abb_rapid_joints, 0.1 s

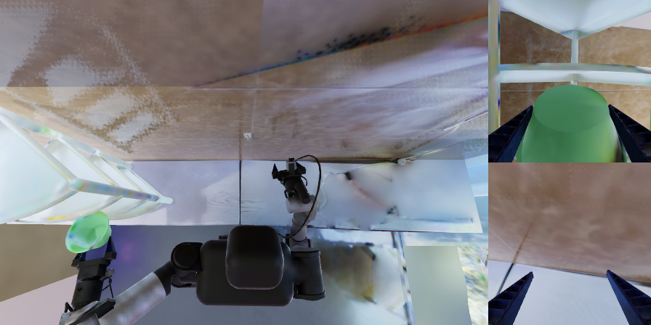R joints -11 -7 -6 -138 -14 86 -93, 443 -211 231, 81 13 -57, 16 -99 0, 103. L joints 117 72 27 -95 -121 77 52, 71 626 363, 90 17 -39, -20 98 -4, 101. Camera 184 0 1319, 24 0 -97, 0 -100 0
T_ROB_R: MoveAbsJ [-10.8,-7.0,-5.6,-138.1,-13.7,85.9,-92.8], vmax, fine, tool0;
T_ROB_R: g_MoveTo 103.4;
T_ROB_L: MoveAbsJ [116.9,72.0,27.3,-94.6,-121.2,77.1,52.3], vmax, fine, tool0;
T_ROB_L: g_MoveTo 100.8;

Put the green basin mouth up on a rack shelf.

T_ROB_L: MoveAbsJ [118.8,74.0,33.3,-95.6,-118.5,72.0,53.1], vmax, fine, tool0;
T_ROB_L: g_MoveTo 60.0;
